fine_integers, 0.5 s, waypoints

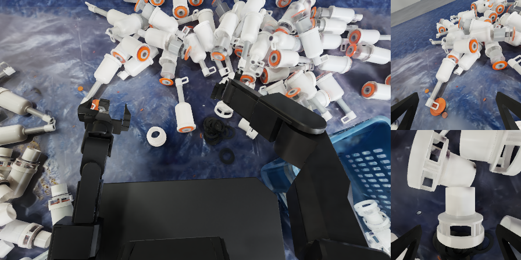R 520 -204 98, 17 -7 -98, -41 -91 -1, 94. L 435 224 286, 92 0 -39, -12 -95 -29, 99. Camera 162 -11 955, 26 -6 -96, -4 -100 5
51978,-20404,9806,30295,-6466,2778,9351,43536,22405,28574,-24521,3851,-16220,9936

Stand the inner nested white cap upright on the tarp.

51200,-20438,4876,30239,-6522,2611,9372,43536,22405,28574,-24521,3851,-16221,9934
